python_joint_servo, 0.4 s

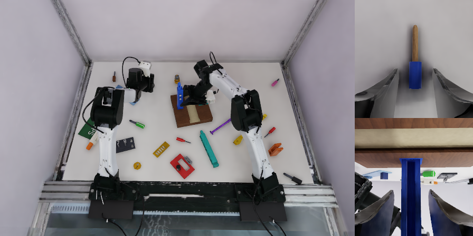R joints 25 142 125 -66 -30 105, 423 17 82, -11 50 -86, -98 -22 0, 46. L joints -8 133 81 21 9 3, 579 203 20, 82 -27 -50, -29 -96 3, 44. Camera -185 27 990, 49 1 -87, 1 -100 -1
right.servo_j([0.435, 2.486, 2.184, -1.144, -0.519, 1.834])
right.gripper.move(0.046)
left.servo_j([-0.141, 2.322, 1.410, 0.369, 0.155, 0.060])
left.gripper.move(0.044)

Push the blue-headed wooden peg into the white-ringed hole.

left.servo_j([-0.146, 2.325, 1.414, 0.372, 0.157, 0.061])
left.gripper.move(0.043)
